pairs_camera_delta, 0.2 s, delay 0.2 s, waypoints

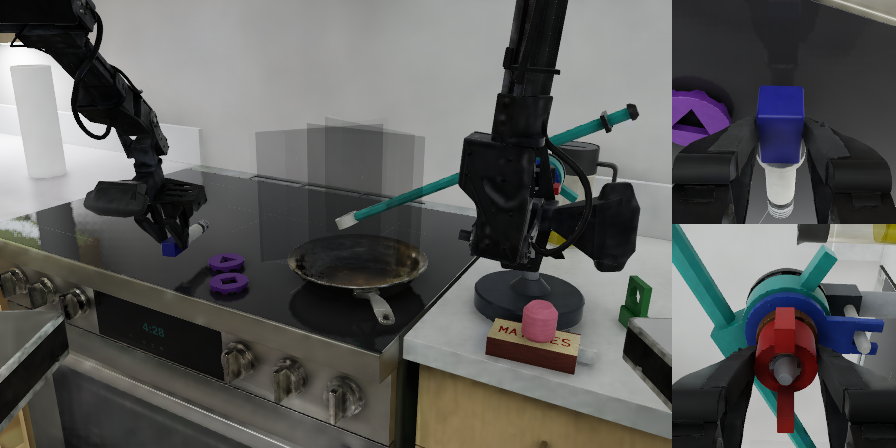R 243 -48 741, 44 -29 85, 5 95 30, 33. L -260 30 959, 6 82 57, -97 -8 22, 24. Camera 397, 0 -94 -33

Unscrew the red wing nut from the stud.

R: position x=+0 y=+1 z=+0 rotation rx=-18.8 ry=+12.2 rz=-35.3 grip=-13 | L: position x=+1 y=+26 z=+7 rotation rx=-1.3 ry=-0.5 rz=-0.7 grip=-13
